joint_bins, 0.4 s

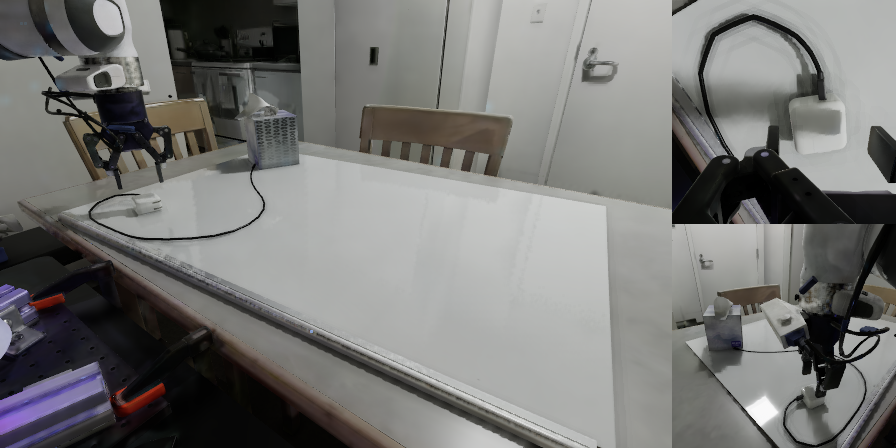R joints 40 14 -2 -146 0 159 151, 352 276 66, -1 -1 -100, 92 -40 -1, 66. Camera 35 -431 302, 72 54 -44, 60 -80 -1

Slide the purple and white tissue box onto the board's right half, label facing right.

127 126 123 155 108 98 90 191
